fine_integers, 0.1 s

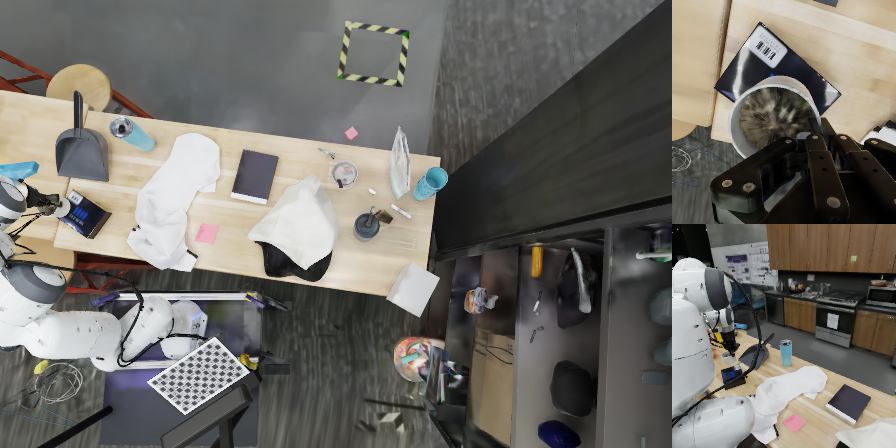R 432 382 195, 1 0 -100, 7 -100 0, 6. Camera 158 -611 1397, 14 0 -99, -4 -100 -1
43204,38193,19541,31397,1023,95,645

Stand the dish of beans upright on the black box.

43159,38227,19264,31374,1023,57,0
